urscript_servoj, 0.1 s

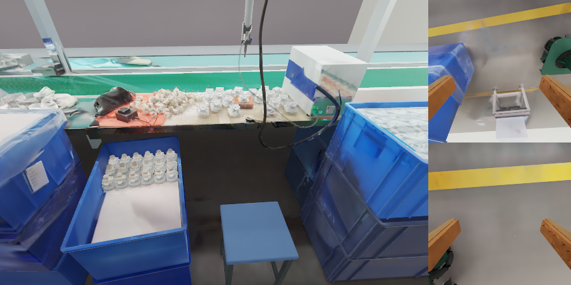R joints 116 -88 73 77 -10 -51 -159, 358 -433 -393, 25 -3 -97, 0 -100 4, 72. L joints -61 23 3 -65 -89 125 7, 486 774 208, -30 1 -96, -7 -100 1, 72. Base. Head 0 37. Camera 339 1 523, 80 0 -60, 0 -100 0
servoj([2.0315, -1.5342, 1.2797, 1.3507, -0.1744, -0.8896, -2.7682]) # right
rq_move(0) # right
servoj([-1.0644, 0.3961, 0.0600, -1.1379, -1.5549, 2.1801, 0.1233]) # left
rq_move(0) # left
set_base([0.000, 0.000, 0.0000])
set_head([0.0000, 0.6453])

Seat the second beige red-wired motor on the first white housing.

set_base([0.009, 0.004, -0.0183])
set_head([0.0000, 0.6441])
